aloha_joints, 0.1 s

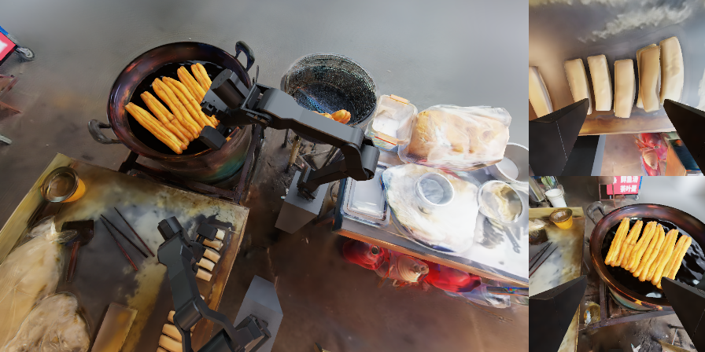R joints 1 70 74 -44 1 1, 353 -249 334, 77 -1 -63, -1 -100 0, 86. L joints -27 103 63 -51 0 -27, 264 112 65, -2 1 -100, -1 -100 -1, 86. Camera 63 31 875, 14 -31 -94, -92 -40 0
[-0.478, 1.798, 1.096, -0.897, 0.003, -0.471, 1.00, 0.012, 1.215, 1.297, -0.768, 0.012, 0.012, 1.00]

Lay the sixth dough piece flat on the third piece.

[-0.477, 1.792, 1.116, -0.923, 0.003, -0.471, 1.00, 0.012, 1.215, 1.297, -0.768, 0.012, 0.012, 1.00]
